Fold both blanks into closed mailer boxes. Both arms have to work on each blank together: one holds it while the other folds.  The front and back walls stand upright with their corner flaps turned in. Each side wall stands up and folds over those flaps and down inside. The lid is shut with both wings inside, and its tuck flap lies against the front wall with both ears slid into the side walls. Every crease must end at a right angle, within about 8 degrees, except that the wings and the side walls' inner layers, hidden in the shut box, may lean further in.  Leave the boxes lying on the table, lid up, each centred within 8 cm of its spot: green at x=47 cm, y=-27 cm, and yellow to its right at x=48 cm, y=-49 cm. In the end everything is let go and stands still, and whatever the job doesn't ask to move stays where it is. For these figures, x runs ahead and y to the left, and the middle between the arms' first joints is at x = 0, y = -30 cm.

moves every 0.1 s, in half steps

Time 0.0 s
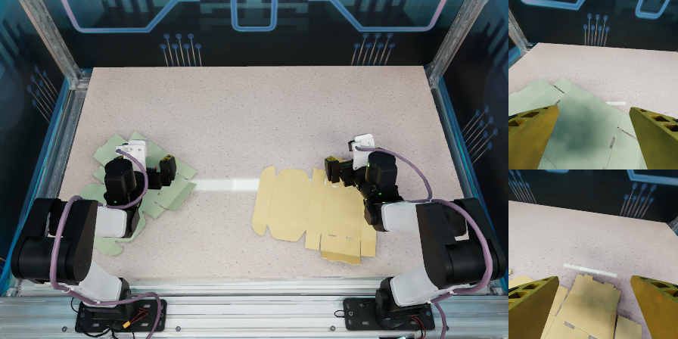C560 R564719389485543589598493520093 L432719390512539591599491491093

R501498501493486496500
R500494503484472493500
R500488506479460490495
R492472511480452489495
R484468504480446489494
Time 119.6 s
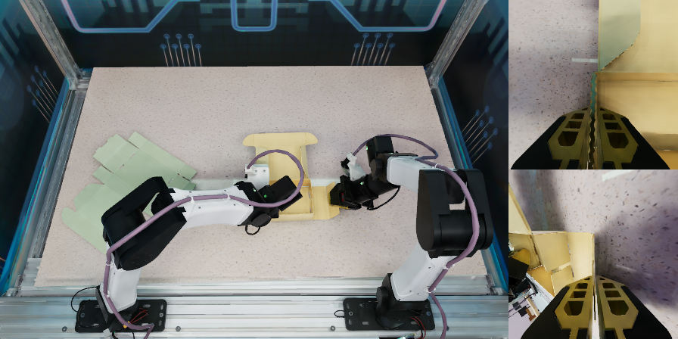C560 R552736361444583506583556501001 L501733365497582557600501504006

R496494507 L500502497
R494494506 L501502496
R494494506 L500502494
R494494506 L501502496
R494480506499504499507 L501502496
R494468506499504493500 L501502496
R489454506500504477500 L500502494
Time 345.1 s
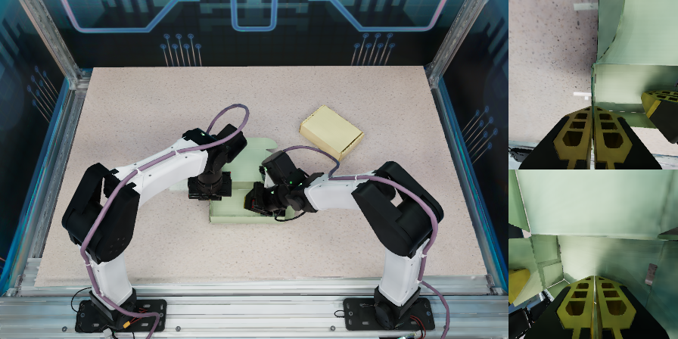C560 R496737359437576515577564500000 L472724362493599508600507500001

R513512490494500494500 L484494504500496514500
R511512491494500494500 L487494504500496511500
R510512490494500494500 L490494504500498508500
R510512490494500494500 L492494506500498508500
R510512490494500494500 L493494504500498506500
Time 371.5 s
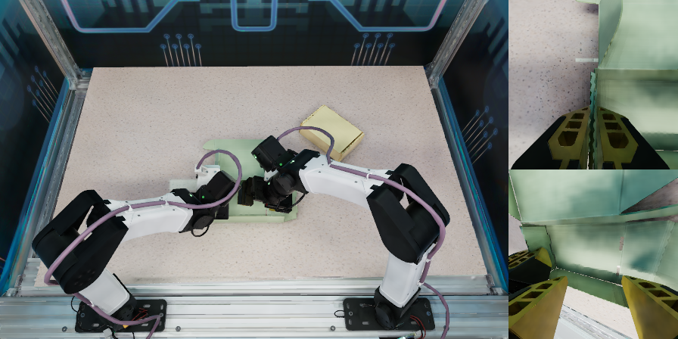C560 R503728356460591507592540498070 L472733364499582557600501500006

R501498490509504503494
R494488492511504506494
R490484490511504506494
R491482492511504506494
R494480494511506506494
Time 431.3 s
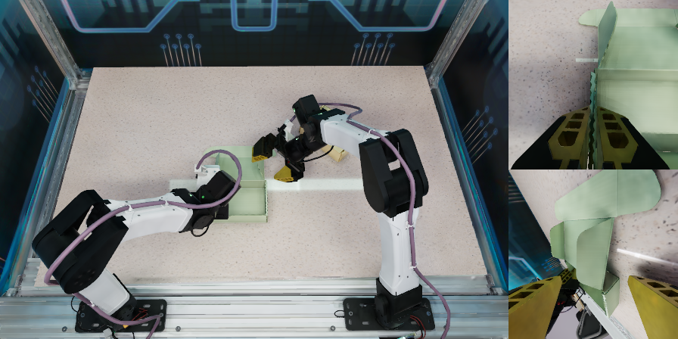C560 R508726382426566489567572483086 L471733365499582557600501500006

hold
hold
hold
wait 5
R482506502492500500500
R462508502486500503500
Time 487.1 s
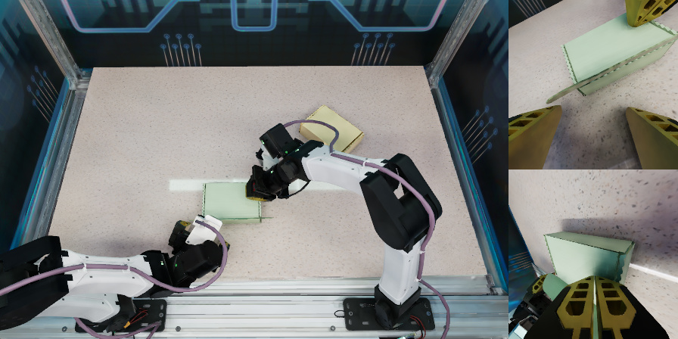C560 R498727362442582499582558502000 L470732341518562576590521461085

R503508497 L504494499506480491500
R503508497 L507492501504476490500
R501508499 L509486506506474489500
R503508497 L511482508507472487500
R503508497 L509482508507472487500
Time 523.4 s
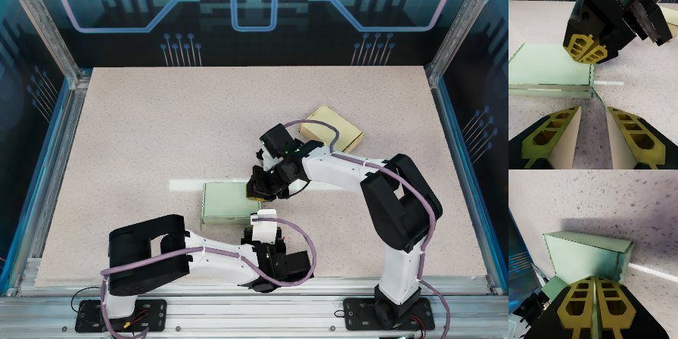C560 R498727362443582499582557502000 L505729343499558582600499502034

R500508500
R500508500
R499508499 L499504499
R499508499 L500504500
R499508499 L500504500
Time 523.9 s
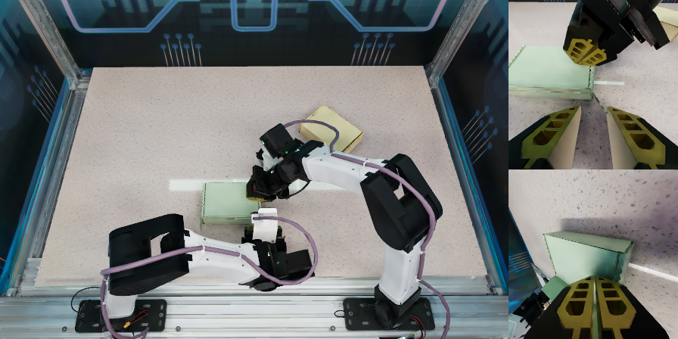C560 R498727362443582499582557502000 L505728343498558582600500502034

R499508499 L500506500
R499508499 L500506500
R499508499 L500506500
R500508500 L497506500
R500508500 L494504500
R500508500 L493502499
R499508499 L490502499
R499508499 L489502497
R499508499 L486502497
R499508499 L483502497
R499508499 L482502496
R499508499 L480502495
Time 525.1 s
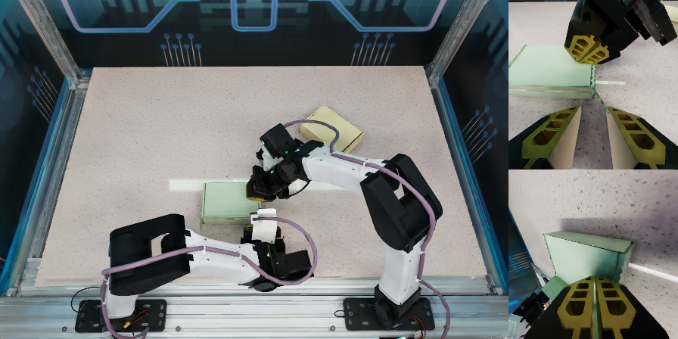C560 R498727362443582499582557502000 L504729343497558581600501503034

R500508500 L482500496
R499508499 L484498496
R499508499 L486494494
R499508499 L487492496
R500508500 L487492496
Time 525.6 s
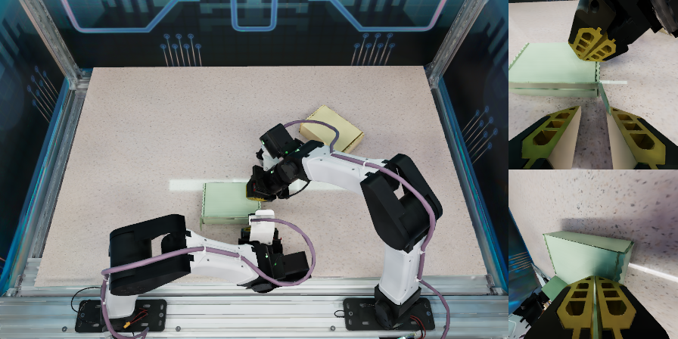C560 R498727362443582499582557502000 L502731343496558581600503503034

R499508499 L490490496501500493500
R499508499 L491488497501500493500
R499508499 L491486497503500491500
R500508500 L493486499503500491500
R500508500 L497486497503500491500
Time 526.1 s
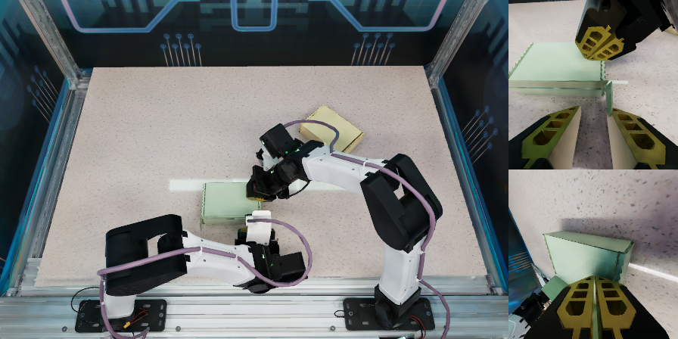C560 R498727362443582499582557502000 L500730343496558581600504503034

R499508499 L501490499501500493500
R499508499 L499492499
R499508499 L499492499
R500508500 L501492499
R499508499 L503494500
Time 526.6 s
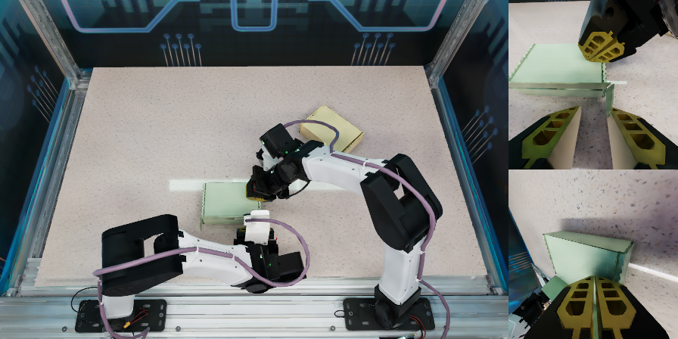C560 R498727362443582499582557502000 L500729343497558581600502503034

R499508499 L503498500
R499508499
R500508500
R499508499
R499508499
R499508499
R500508500
R499508499 L508500497
R499508499 L514500494
R499508499 L514498480
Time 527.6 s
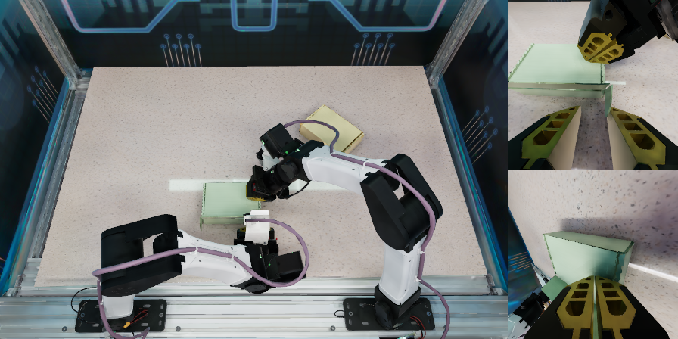C560 R498727362443582499582557502000 L500729343497558581600500503034

R500508500 L515496467
R499508499 L512488450
R499508499 L502482443496500504500
R499508499 L466462458489498506522
R500508500 L435442475483496506522
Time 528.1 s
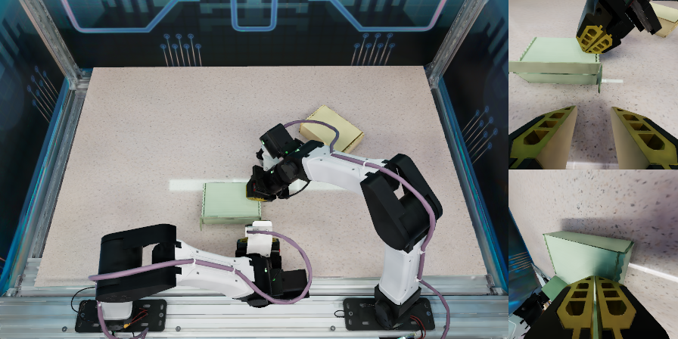C560 R498727362443582499582557502000 L501726335500560580600498501050

R500508500 L411422502479496504532
R499508499 L393424521475498509521
R499508499 L400460539476498516511
R499508499 L421492538476504521500
R499508499 L447514526479508524500
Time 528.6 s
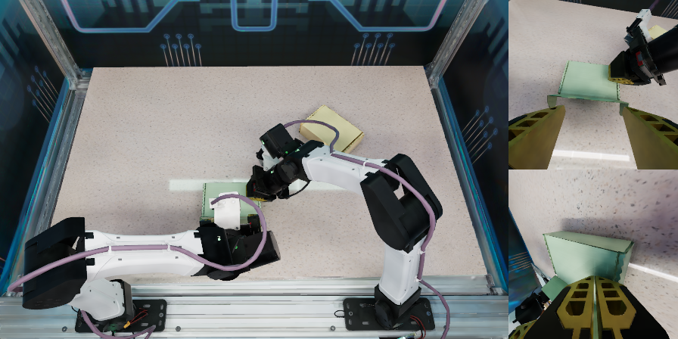C560 R498727362443582499582557502000 L486710342500566575599492507076

R499508499 L466522514480510520500
R499508499 L482520513486510514500
R500508500 L493518513489508509500
R500508500 L499518516490508507500
R499508499 L504516516493506501500
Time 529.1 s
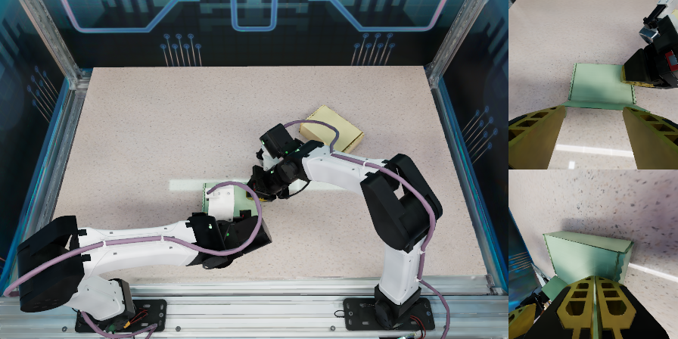C560 R498727362443582499582557502000 L481712346496569572600500505076

R499508499 L507516515493506501500
R499508499 L509520511494504500500
R500508500 L510522507494504500500
R499508499 L510526504494504500500
R499508499 L509524503493504501500
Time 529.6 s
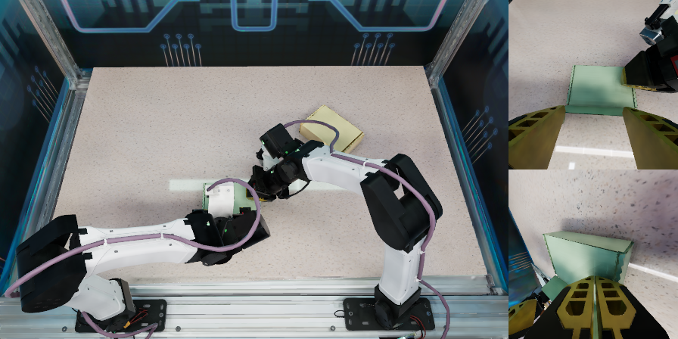C560 R498727362443582499582557502000 L481713348497569572600500504076

R499508499 L509522503494504503500
R500508500 L507520501494502503500
R500508500 L506520500494502503500
R499508499 L506520500493502504500
R499508499 L506520500493502504500
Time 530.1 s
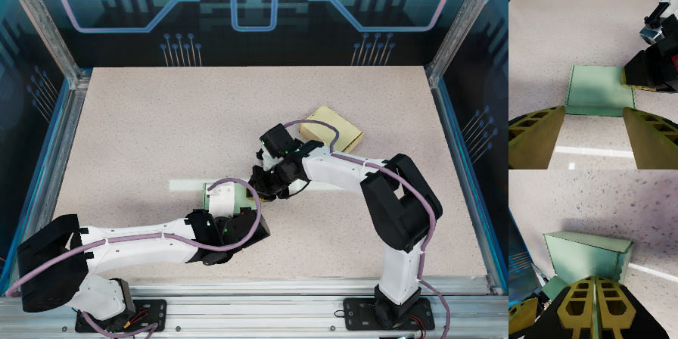C560 R498727362443582499582557502000 L482714348497570572600500504076

R499508499 L504518499494502503500
R499508499 L506508500
R499508499 L504502501
R499508499
R499508499
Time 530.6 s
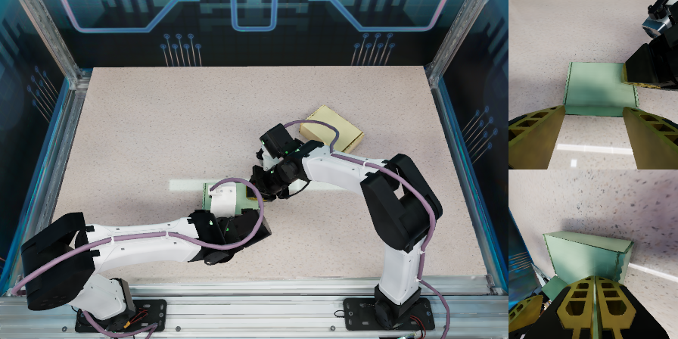C560 R498727362443582499582557502000 L482716348497571570600501503076

R500508500
R500508500
R499508499 L504504499
R499508499 L508508497
R499508499 L508512494
R499508499 L507510490
R499508499 L506508486
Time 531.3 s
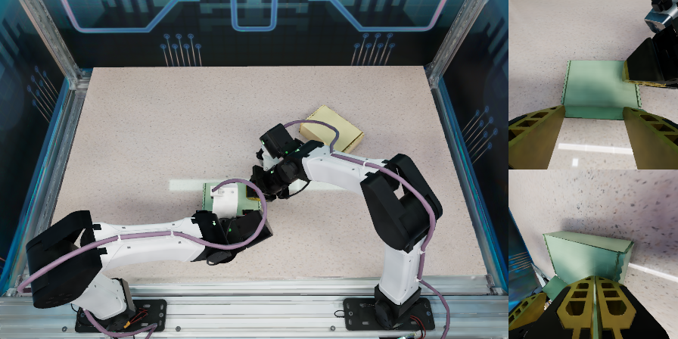C560 R498727362443582499582557502000 L483718348496572570600503503076

R500508500 L504510482
R500508500 L503514477
R499508499 L501514479
R499508499 L500516480
R499508499 L500516480
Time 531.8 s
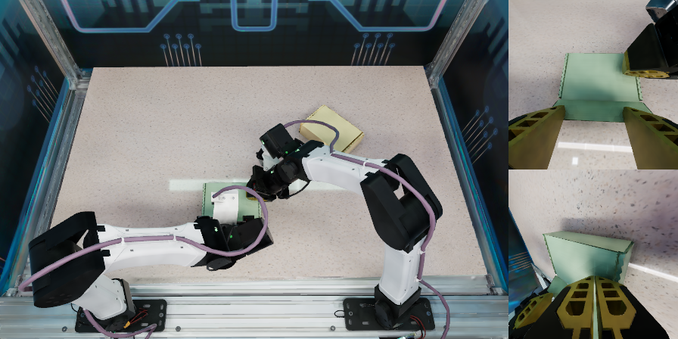C560 R498727362443582499582557502000 L483720345497572569600502502076

R499508499 L500518480
R499508499 L500516483
R500508500 L500510489
R500508500 L500510492
R499508499 L499510493504498499500
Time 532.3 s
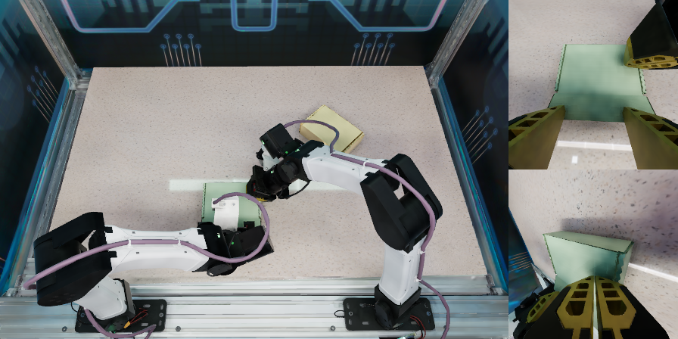C560 R498727362443582499582557502000 L483724343497573569600502502076

R499508499 L499510493
R499508499 L499508493
R499508499 L500506494
R499508499 L499506493
R500508500 L497504494
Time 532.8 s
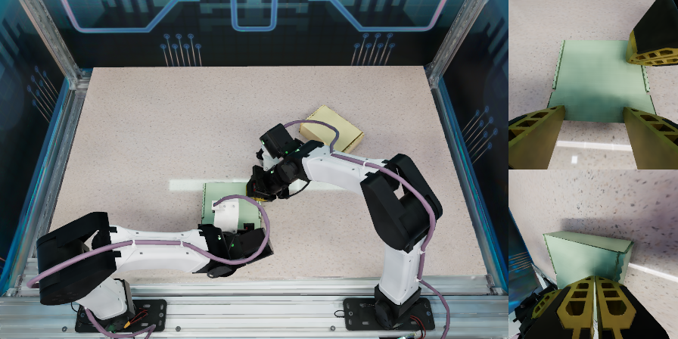C560 R498727362443582499582557502000 L483725343497573568600501502076

R499508499 L497502494
R499508499 L499500496
R499508499 L499498496
R500508500 L499498496
R499508499 L497498497
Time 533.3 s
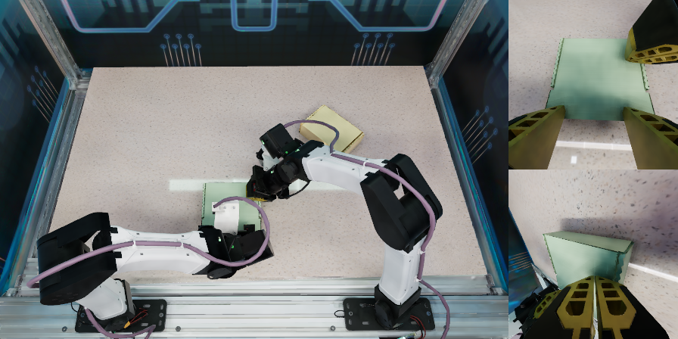C560 R498727362443582499582557502000 L484726342498573569600501502076

R499508499 L496498499
R499508499 L496498501
R499508499 L496498501
R499508499
R499508499
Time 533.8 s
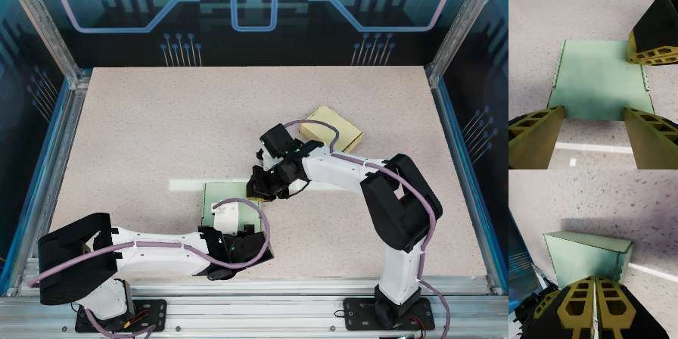C560 R498727362443582499582557502000 L483725342497571570600501503076

R500508500
R500508500
R499508499 L499504499
R499508499 L499506499
R499508499 L499508499
R500508500 L500510500
R499508499 L503510500
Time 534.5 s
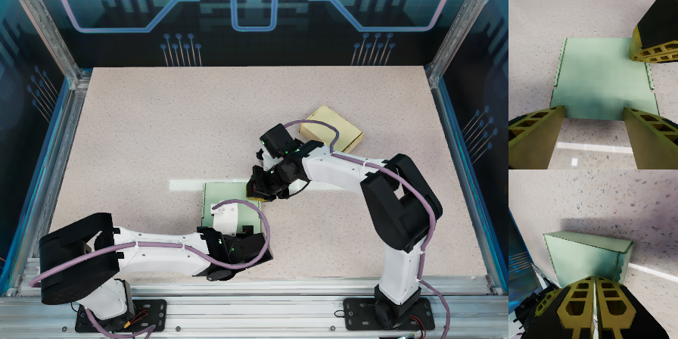C560 R498727362443582499582557502000 L482727342496572570600502503076

R499508499 L506508500
R499508499 L507506501
R500508500 L507506501
R499508499 L507508501
R499508499 L507508501
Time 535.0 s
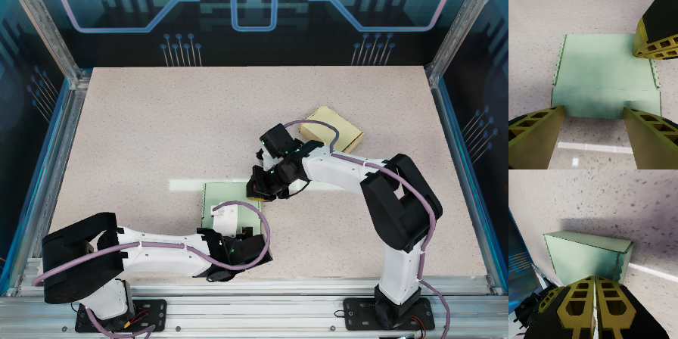C560 R498727362443582499582557502000 L482728342496572570600503503076

R499508499 L509508503
R500508500 L509506503
R499508499 L509506503
R499508499 L509508503
R499508499 L509508503
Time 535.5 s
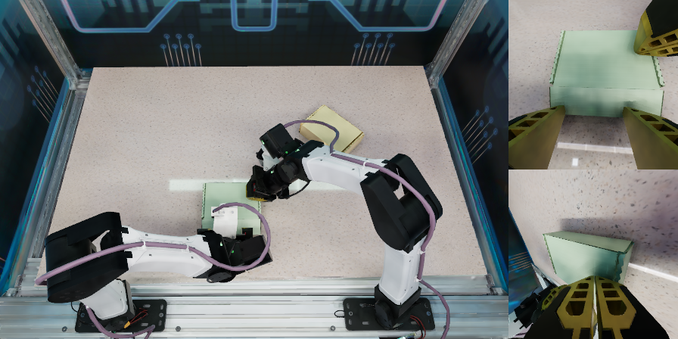C560 R498727362443582499582557502000 L482730342496572570600503503076

R500508500 L507506504
R500508500 L507504504
R499508499 L507500504
R499508499 L507500504
R499508499 L506500503
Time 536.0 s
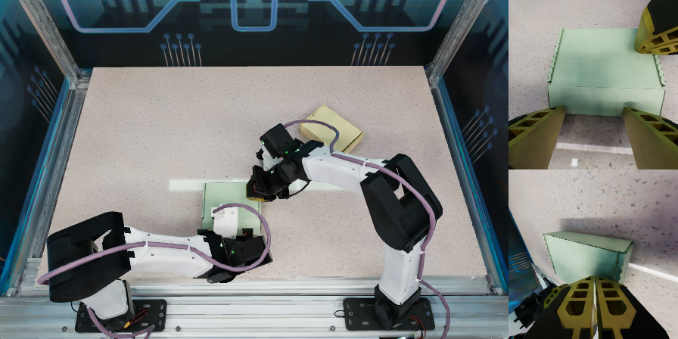C560 R498727362443582499582557502000 L482731342496572570600502503076

R499508499 L506500503
R499508499 L506500503
R499508499
R500508500
R500508500
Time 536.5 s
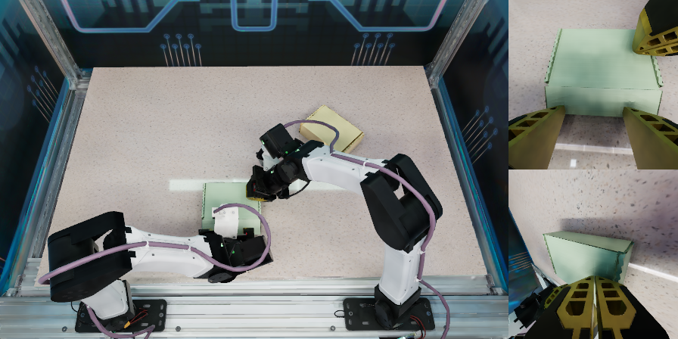C560 R498727362443582499582557502000 L483731342497571570600501503076

R499508499
R499508499
R499508499
R499508499
R499508499 L501502501
R500508500 L500504503
R500508500 L500506503
R499508499 L500508503
R499508499 L499510504
R499508499 L497510506
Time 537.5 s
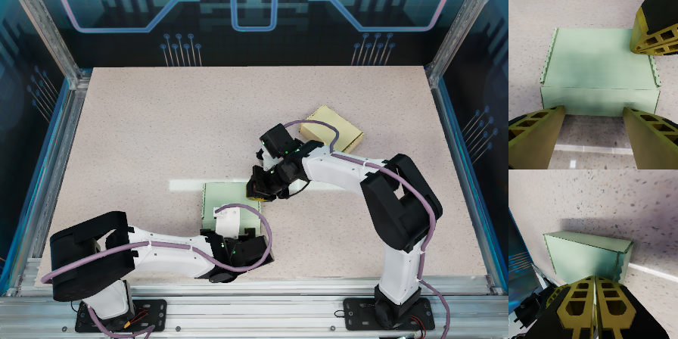C560 R498727362443582499582557502000 L484731342498571570600501502076

R500508500 L496510507
R499508499 L493510507
R499508499 L492512509
R499508499 L492512509
R499508499 L493512510
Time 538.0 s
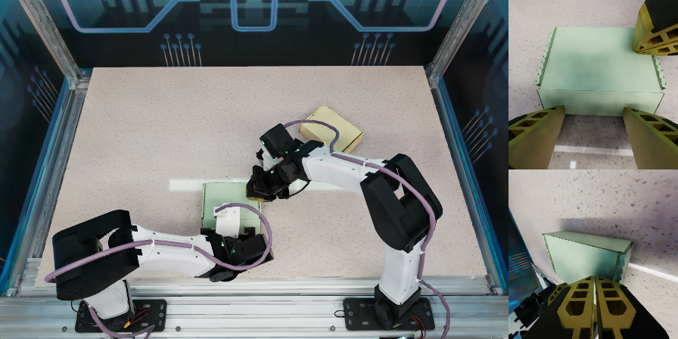C560 R498727362443582499582557502000 L484732343498571571600501502076

R499508499 L494510509
R499508499 L496510507
R500508500 L496508504
R500508500 L494506503
R499508499 L493506501
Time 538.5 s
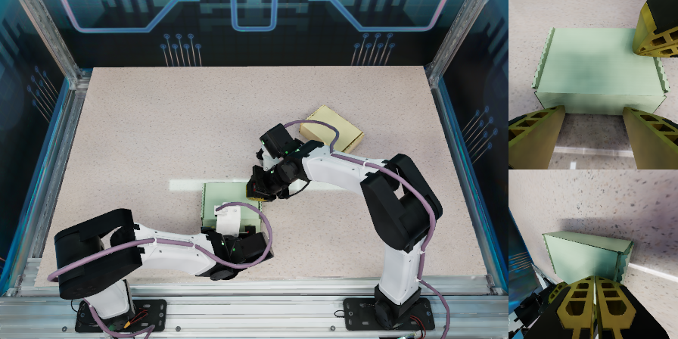C560 R498727362443582499582557502000 L484733345498571571600501502076

R499508499 L493506501
R499508499 L496506499
R500508500
R499508499
R499508499
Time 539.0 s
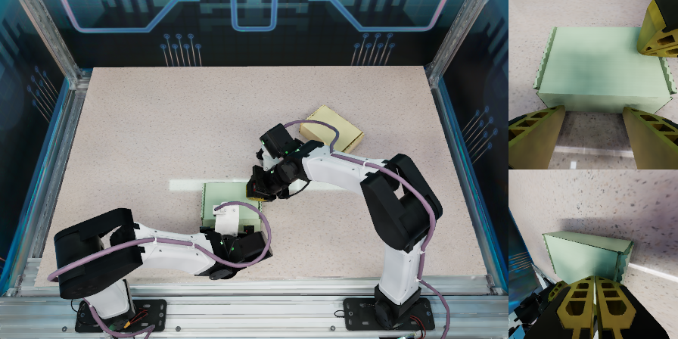C560 R498727362443582499582557502000 L483733345497571571600502503076

R499508499
R500508500
R500508500
R499508499
R499508499 L500500503
R499508499 L500502506
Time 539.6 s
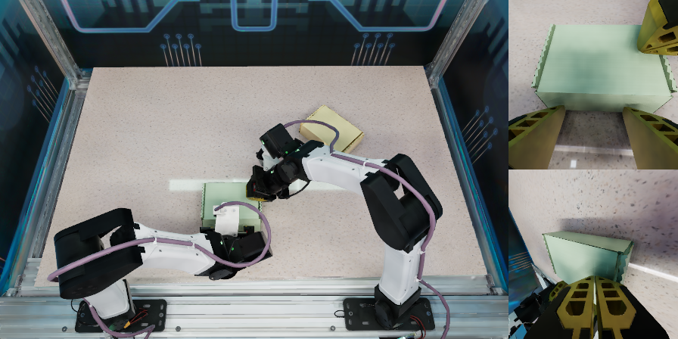C560 R498727362443582499582557502000 L483734344497572570600501502076

R500508500 L500502508
R499508499 L499502510
R499508499 L500502508
R499508499 L499502507
R499508499 L500502506
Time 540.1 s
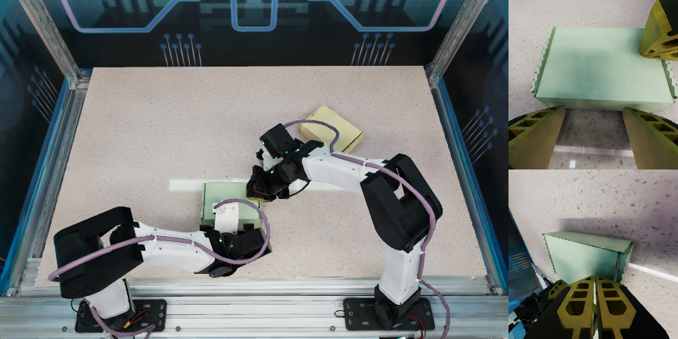C560 R498727362443582499582557502000 L483734346497571570600501503076

R499508499 L500502506
R499508499 L500502506
R500508500 L500502506
R500508500 L501502504
R499508499
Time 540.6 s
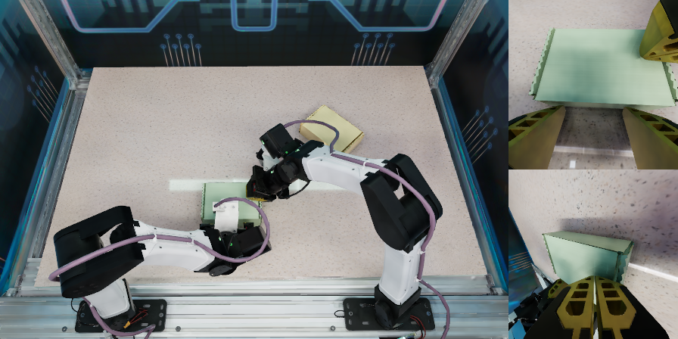C560 R498727362443582499582557502000 L483734347497572570600501503076

R499508499
R499508499
R500508500
R499508499
R499508499
R499508499
R499508499
R499508499
R499508499
R500508500
R500508500
R500508500 L500496503
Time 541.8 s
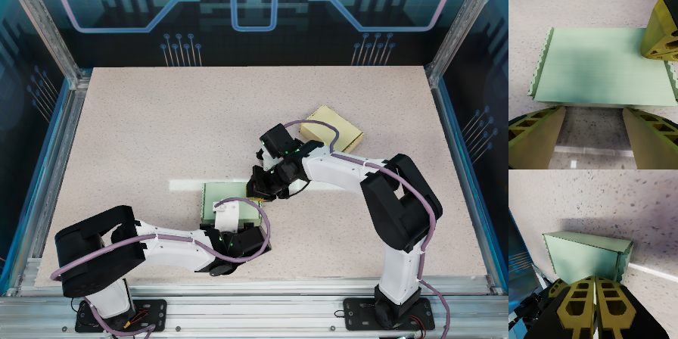C560 R498727362443582499582557502000 L483734347497572570600501503076

R499508501 L501496504
R499508501 L501494504
R499508501 L503494506
R499508501 L503494506
R499508501 L506494506
